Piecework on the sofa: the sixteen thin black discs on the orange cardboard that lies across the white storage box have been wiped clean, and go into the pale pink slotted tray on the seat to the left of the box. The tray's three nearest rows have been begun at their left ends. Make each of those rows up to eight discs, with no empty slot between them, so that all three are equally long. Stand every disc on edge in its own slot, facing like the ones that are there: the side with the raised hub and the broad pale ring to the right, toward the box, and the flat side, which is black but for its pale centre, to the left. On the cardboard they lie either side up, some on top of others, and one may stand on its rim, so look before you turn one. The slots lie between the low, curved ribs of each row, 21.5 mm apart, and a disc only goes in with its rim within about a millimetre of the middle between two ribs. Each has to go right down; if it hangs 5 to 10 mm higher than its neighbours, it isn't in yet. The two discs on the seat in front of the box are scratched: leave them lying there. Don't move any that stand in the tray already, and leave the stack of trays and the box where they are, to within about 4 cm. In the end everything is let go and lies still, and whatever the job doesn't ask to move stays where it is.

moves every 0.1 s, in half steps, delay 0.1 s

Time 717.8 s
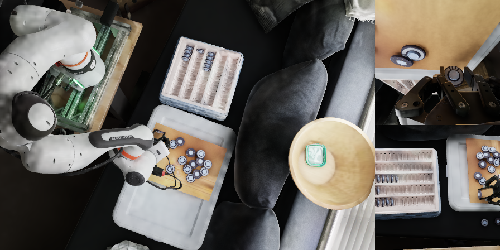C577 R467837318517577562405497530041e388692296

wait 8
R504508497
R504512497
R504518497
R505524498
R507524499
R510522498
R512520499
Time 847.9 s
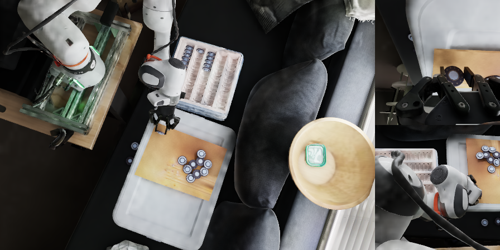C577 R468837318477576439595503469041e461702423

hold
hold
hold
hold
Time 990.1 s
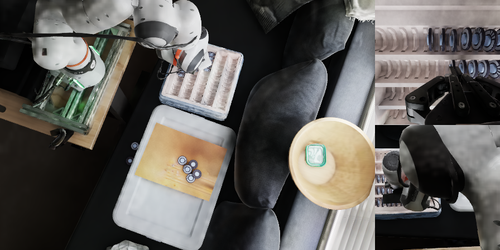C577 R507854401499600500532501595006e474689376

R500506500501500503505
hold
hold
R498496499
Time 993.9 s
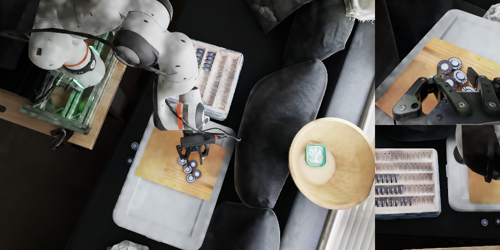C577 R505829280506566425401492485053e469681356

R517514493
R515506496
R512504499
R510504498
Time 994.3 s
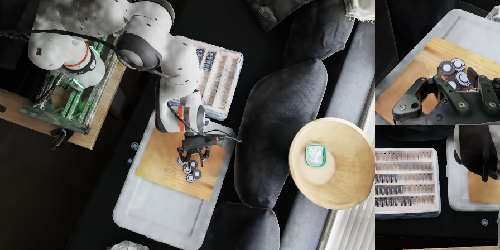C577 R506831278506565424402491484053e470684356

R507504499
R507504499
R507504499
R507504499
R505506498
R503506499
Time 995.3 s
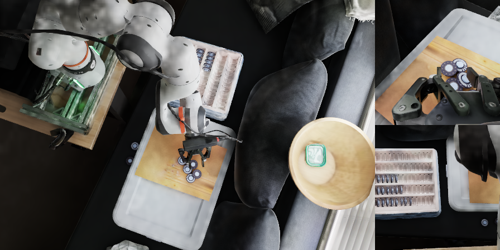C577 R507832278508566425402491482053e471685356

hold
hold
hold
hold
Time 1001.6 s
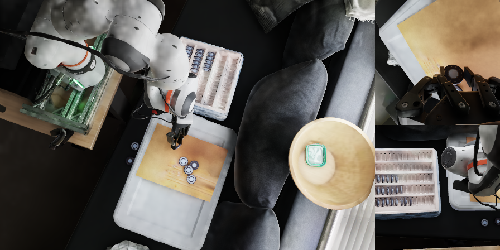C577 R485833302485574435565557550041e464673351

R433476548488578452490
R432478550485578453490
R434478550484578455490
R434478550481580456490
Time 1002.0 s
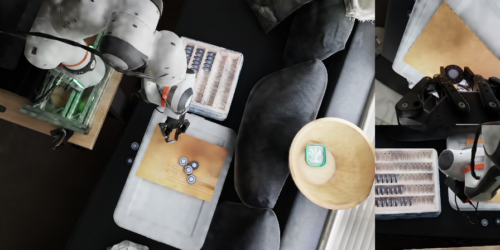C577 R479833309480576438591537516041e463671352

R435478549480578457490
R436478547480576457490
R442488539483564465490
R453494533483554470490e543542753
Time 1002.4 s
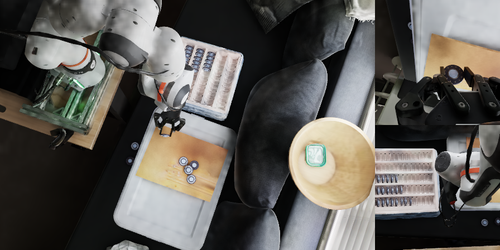C577 R472834316473577442596517478041e464671357

R475506519483538476490e541560730
R493518505483522481490e532572684
R497522492487508489490
R492522480493502497490
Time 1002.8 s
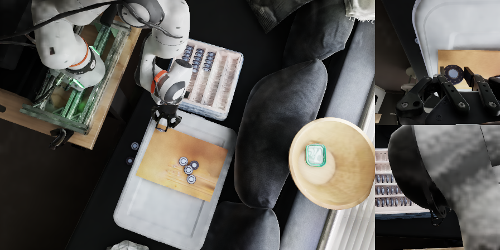C577 R469836322471578444592506461041e469676382

R491508472e508540548
R498496472e503526546
R499492475
R496492480495496502490
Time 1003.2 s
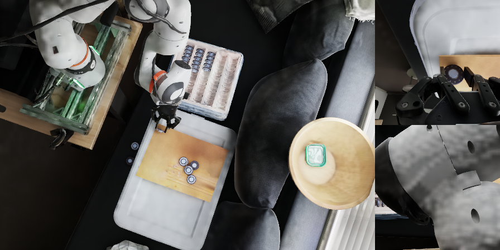C577 R468838321471578444591505459041e470681388

R496492480495496502490
R496492480
R496492480
R496492480
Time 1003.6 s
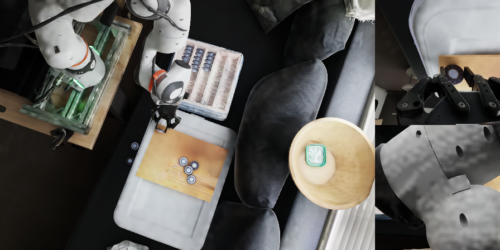C577 R468838321471577443591505459041e470682391

R497492483
R496494494
R499494502
R499494506
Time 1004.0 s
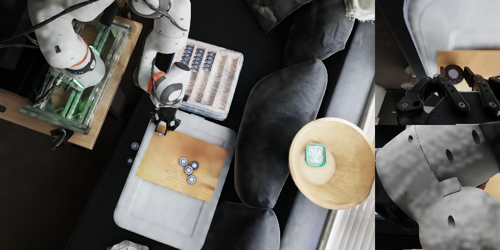C577 R468838318471576441592504460041e471684393

R497496505
R496496503
R496496503
R499496502
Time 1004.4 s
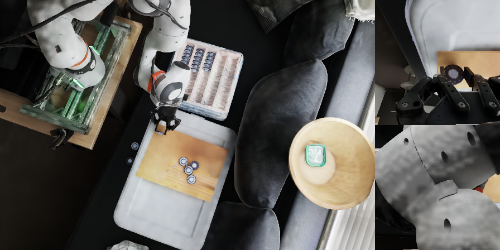C577 R467838318471576441592505461041e470684394

R501496503
R501496503
R501496503
R501496503
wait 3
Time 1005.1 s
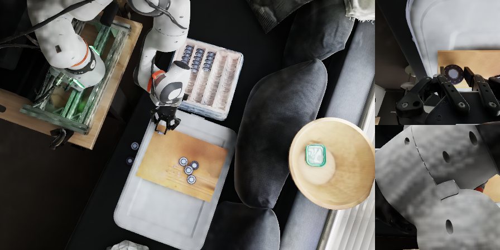C577 R468837319471576442592504460041e470683393

hold
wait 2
R501506498
R502510496
R504514497
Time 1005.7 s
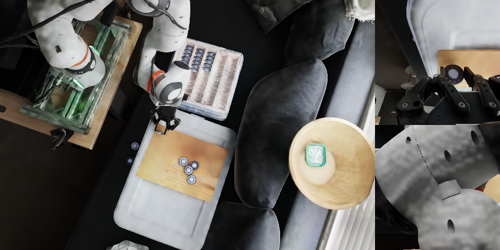C577 R467837318471576442592504460041e470683393

R505518498e504530524
R507518499e505530527
R504518500
R503516499
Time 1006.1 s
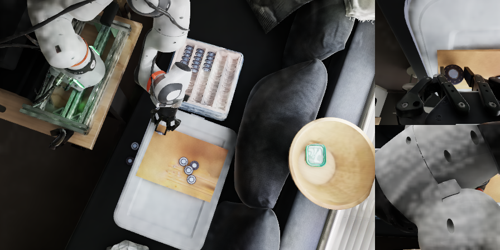C577 R468837318470577443591505459041e470683393

R503514499
R503514499498496499514
R504512497498496499514
R504510497496496498514
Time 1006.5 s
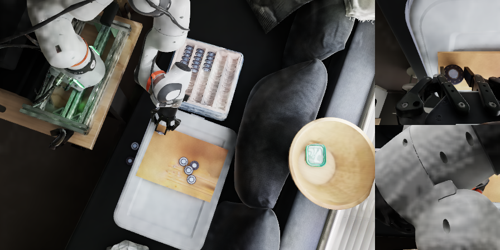C577 R467838319470577443591505459044e470684394

R504508495496498500508
R504506495
R506504496
R504500495
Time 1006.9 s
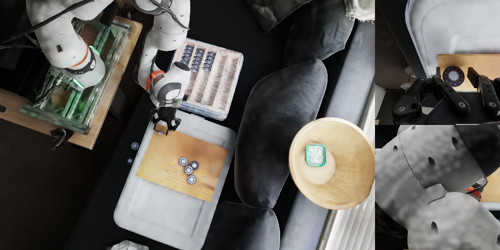C577 R468839319471576442592505461055e471687397

hold
hold
hold
hold
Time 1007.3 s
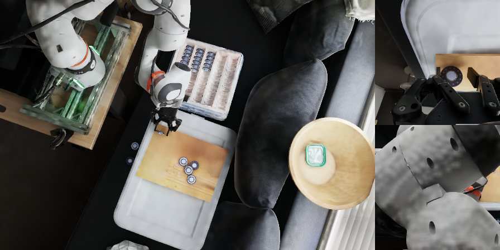C577 R468839318471576441592504461055e471687397

R497482505
R498464508
R499436511
R499412517502500501500e458412518
R495402520509492504500e450396507
R491404524517484510500
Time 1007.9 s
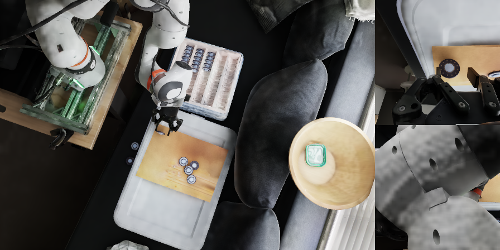C577 R470834317472576441592503460055e469682397

R484426524529472518500
R482448518541462526500
R483470512552448531500
R487486505560440533500
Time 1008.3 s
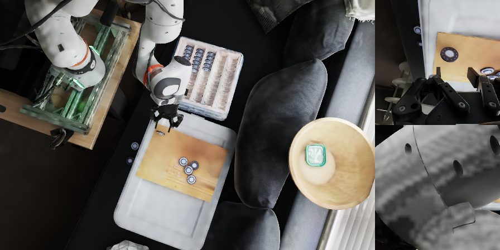C577 R470825318473580446596518479055e464670390

R492494507563436530500
R498494508563434526500
R506492510562430519500
R513490511559428515500
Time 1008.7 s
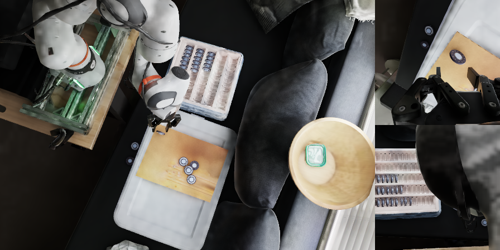C577 R467826317473589463593534516055e461663370

R514488509557426512477
R513488506554424508477
R512488503553422505480
R509488500552422503490
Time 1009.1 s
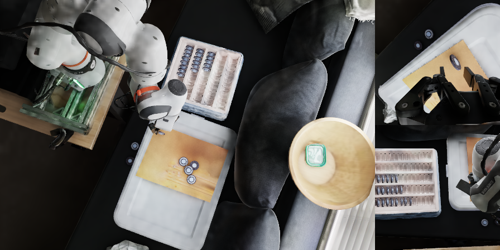C577 R468826318477595479580531552037e454659352

R508488497549422499500
R506488496547424498500
R505494498541430497500
R506500501537438496500
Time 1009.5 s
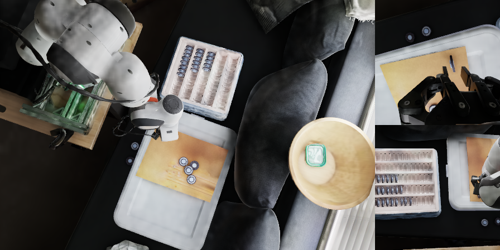C577 R469826317482598496554513583032e443658335

R505510504526454497500
R503524508519468498500
R501536512512482499500
R502542514504492500500
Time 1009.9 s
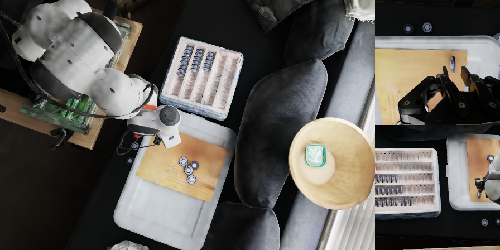C577 R468827316483598505535501594032e437660327

R506540512
R505536507
R507528503
R506522501
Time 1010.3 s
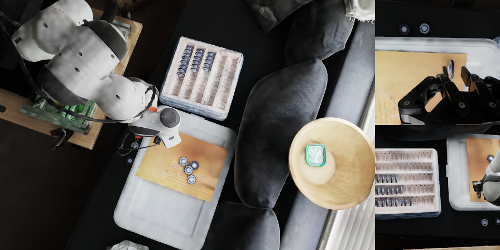C577 R467832318483598506534500594032e438663325

R509512500
R510506498
R510504498
R509504500
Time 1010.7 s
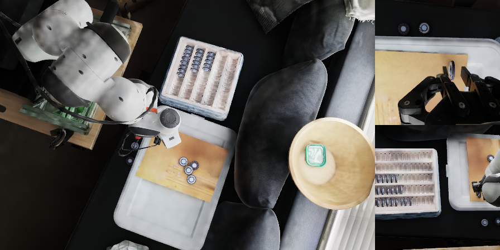C577 R467833318483598507534500594032e440665324

R506504501
R506504501
R506504501
R506504501
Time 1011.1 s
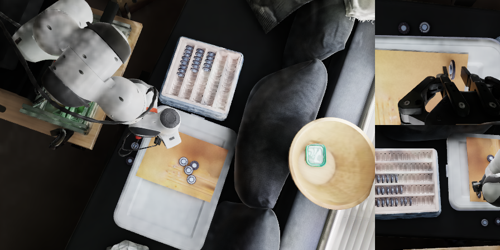C577 R468833318483598506533500594032e440665325

R504502502
hold
hold
hold
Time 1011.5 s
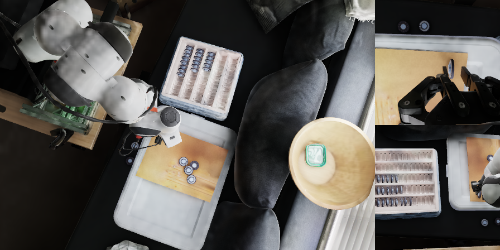C577 R468834318483598505533500594032e441665325

hold
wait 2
R500500500502500501468
R500500500502500501468
R500500500502500501470
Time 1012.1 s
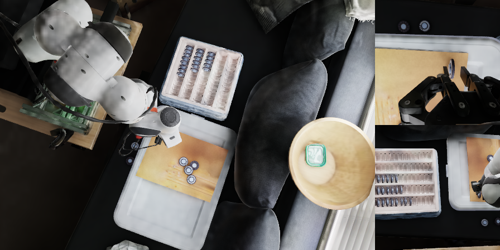C577 R468834318483598505533501594024e441665325

R500500500502500501481
R499500502502500501492
R499500502502500501495
R499500502502500501495
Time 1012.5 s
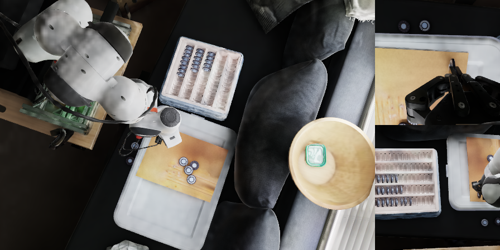C577 R468834318484598505533501594006e440665325

R499500502502500501495
hold
hold
hold
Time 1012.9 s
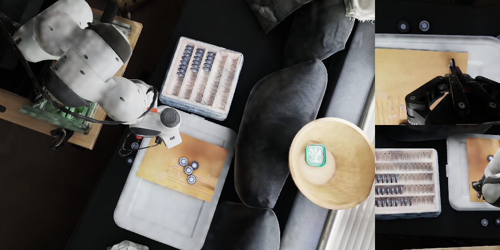C577 R468834318483598506534500594006e440665324

hold
R499486502
R499470502
R501446503
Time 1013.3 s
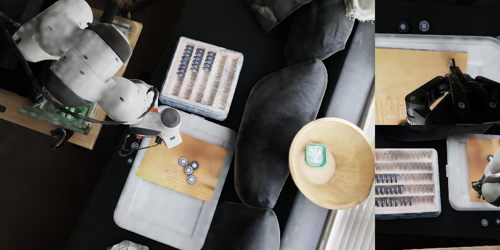C577 R468834318483598506533500594006e440665324

R501422503
R508416526496500498495
R514418549495498496495
R528446591495498493495
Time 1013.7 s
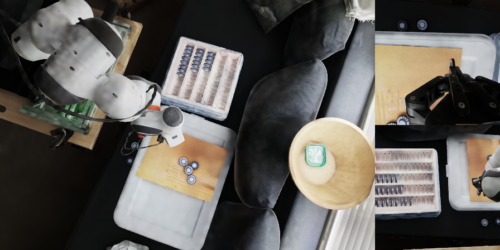C577 R472826320485599507533498594006e437660327

R540472621493500492495
R558500647492502489495
R570516660491502487495
R574528660491502487495
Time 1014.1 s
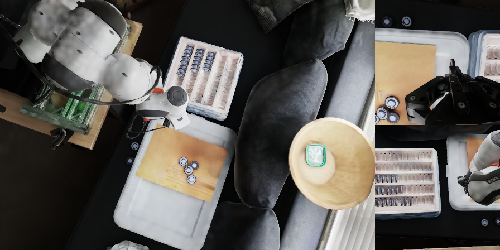C577 R480825340488599505531498595006e444658337

R574534655491502487495
R575540649492502485495e595538639
R580542643492502485495e588544646
R578544635493502486495
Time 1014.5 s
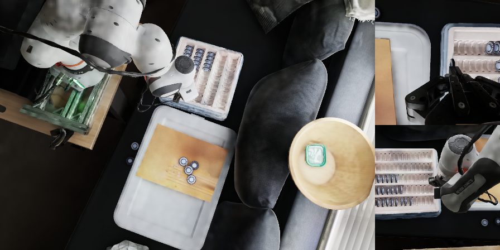C577 R491829366494600503530499595006e457662354

R576546629494502488495
R567548614496504489495
R560550602495504491495
R548552581497506492495
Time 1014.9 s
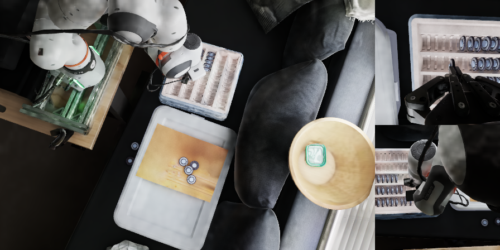C577 R499835384497600501529500596006e464668369

R541552568498506495495
R531550546498506495495
R527548531498504495495
R520542514498504495495
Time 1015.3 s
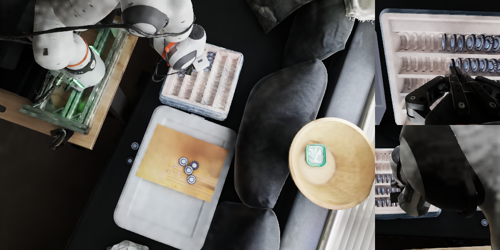C577 R503842395497600500529500596006e469675378

R516534503498504495495
R514524498498504495495
R513514495499504493495
R510506498498504495495
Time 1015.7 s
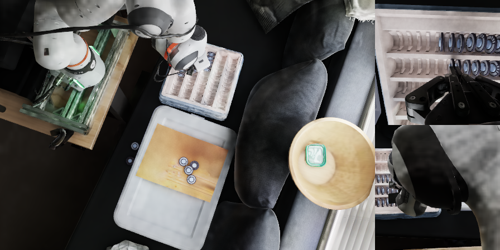C577 R504847397497600500529500596006e471680379

R509504500498504495495
R508502502498504495495
R506500501498504495495
R506500501
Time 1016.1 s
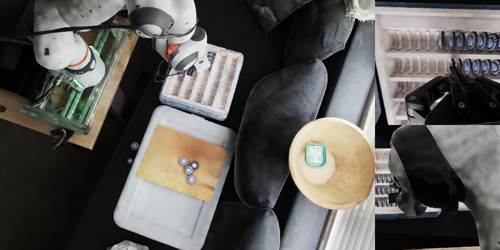C577 R505847396498600500530500595006e471680380

R504498500
R503498499
R502498496
R502498496
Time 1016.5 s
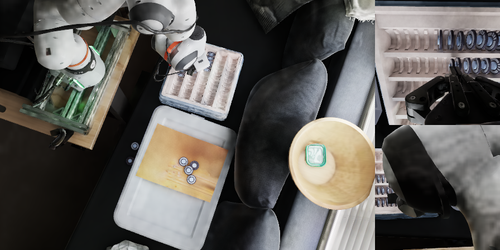C577 R505848397500600500531501595006e471681382

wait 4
R500504500
R502510501
R502510501
R500508500
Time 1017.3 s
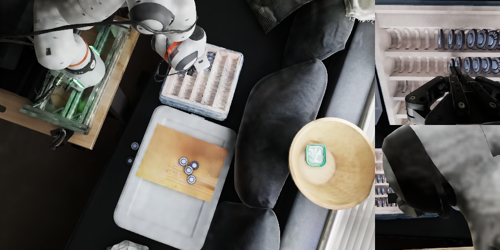C577 R505848396500600499531501595006e471681382

R500508500
R500506500
R500504500
R502504501
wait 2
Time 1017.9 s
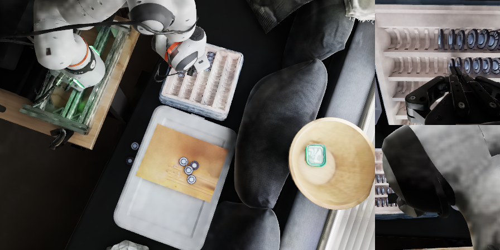C577 R505848396500600499531501595006e471682382

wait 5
R500502500
R500506500
R500506500
R500506500
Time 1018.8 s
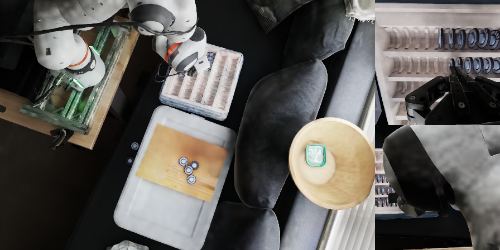C577 R506849396500600500531500595006e472682382

R500504500
hold
hold
hold
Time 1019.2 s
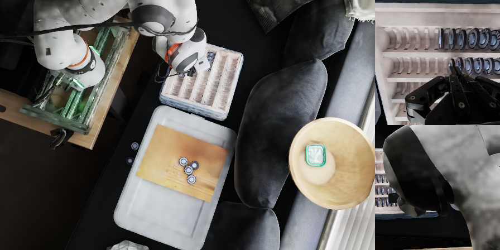C577 R506850396500600500531500595006e472683382

hold
R500502500
R500506500
R500508500
R500512500
R500512500499500502495
R500512500
R500512500
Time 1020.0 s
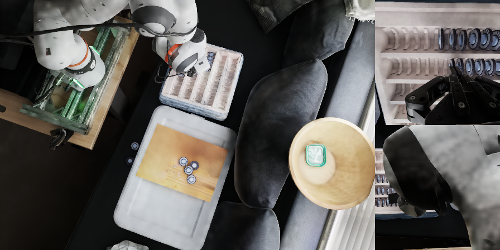C577 R506851396500600500531500595006e472684382

R500514500
R500516500
R500516500
R500512500
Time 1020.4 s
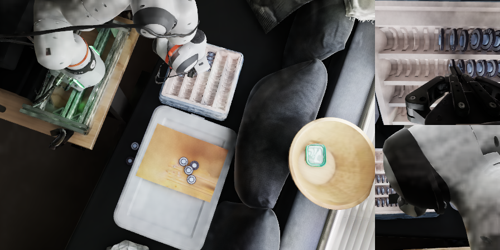C577 R505853396499600500531501595006e473686382

R502508501
R502504501
hold
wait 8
R502502501499500502514
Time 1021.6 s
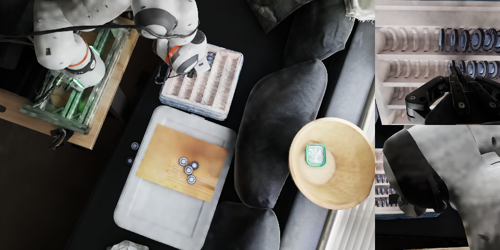C577 R505854396499600500531501595006e473687382

R502502501499500502506
R502502501499500502505
hold
R496498500
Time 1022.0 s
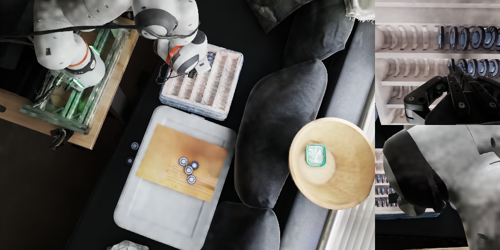C577 R506854396499600500531501595011e473687382

R494498499
R494496499
R494496499
R494496499
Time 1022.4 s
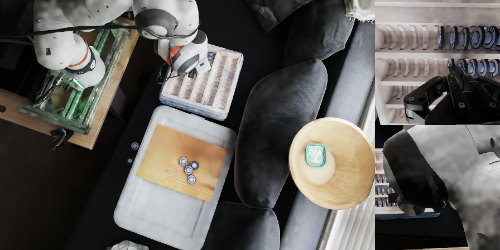C577 R506855396499600499531501595011e474687382

R494496499
R494496499
R494488499
R494480499
R493462497
R494446495
R492426470496488503500
R489412444494478504500
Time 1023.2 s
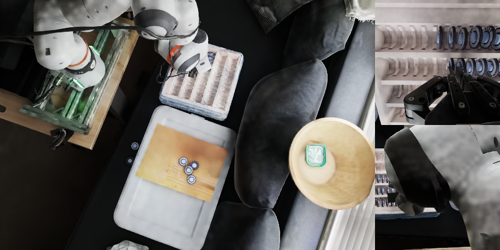C577 R507852396498600499531502595011e473685380

R484406399488460507500
R478406365484446510500
R475414330480432515540
R473422310478424518540
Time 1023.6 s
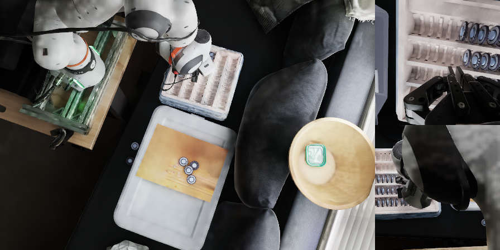C577 R507844383495600492513509599012e470677375

R473426305478422523540
R473428310479422525530
R474430317481422526520
R477430321482422529511e462452464
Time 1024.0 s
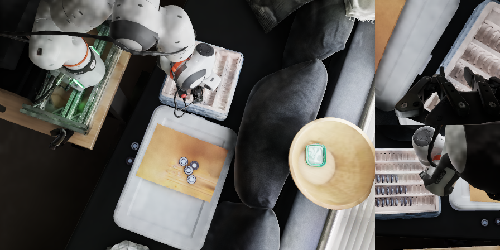C577 R505836354490597478475519595047e465670364

R479432321483424532500e465458468
R483432323482424533500
R487440328484428534500
R490448327485430535500
